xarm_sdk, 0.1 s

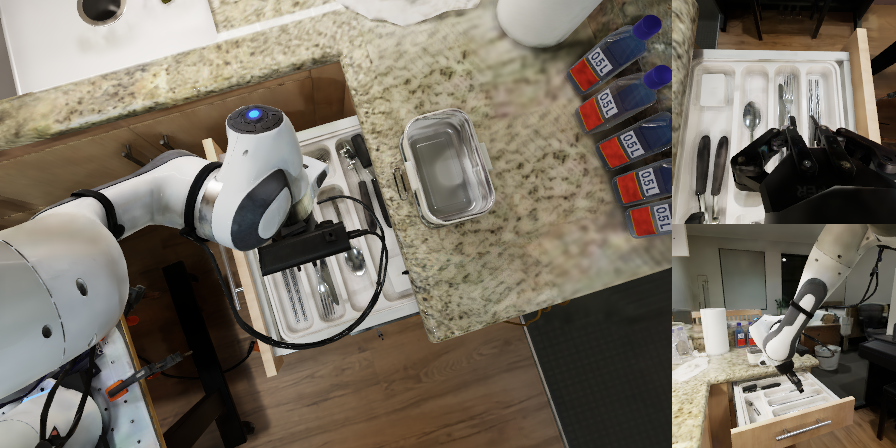R 529 105 -26, -7 -49 -87, -99 10 2, 21. Camera 561 56 772, 6 11 -99, 92 -39 1
arm.set_servo_cartesian([529.3, 104.7, -26.5, 178.7, -29.6, -95.1])
arm.set_gripper_position(215)

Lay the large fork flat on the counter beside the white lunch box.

arm.set_servo_cartesian([540.2, 104.7, -35.2, 179.6, -29.9, -94.9])
arm.set_gripper_position(220)
